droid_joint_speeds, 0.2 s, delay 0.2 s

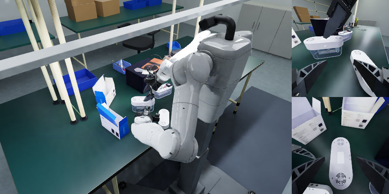R joints -17 -64 -17 -106 101 26 -41, 377 95 116, 39 44 -81, 75 -66 0, 90. L joints 130 -48 -88 -108 -18 -6 -33, 274 151 63, 54 -72 -44, -80 -60 1, 89. Camera -356 752 867, 59 -53 -61, -67 -74 0

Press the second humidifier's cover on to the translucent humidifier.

[0.00, 0.00, 0.00, 0.00, 0.00, 0.00, 0.00, 0.00, -0.04, -0.01, 0.01, 0.07, -0.03, -0.05, -0.04, 0.00]
